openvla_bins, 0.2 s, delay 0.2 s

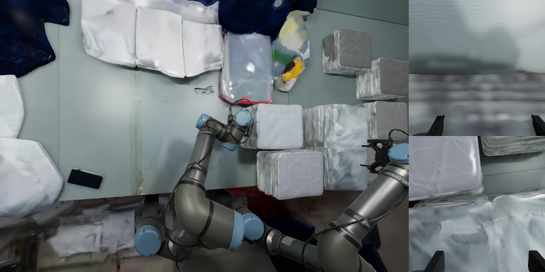R 761 95 895, -24 1 97, 11 -99 4, 87. L 252 -71 1108, 25 1 97, 0 -100 1, 88. Camera 1081, 23 -1 -97

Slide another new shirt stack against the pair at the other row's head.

128 128 128 128 128 128 255 153 127 134 128 128 128 255
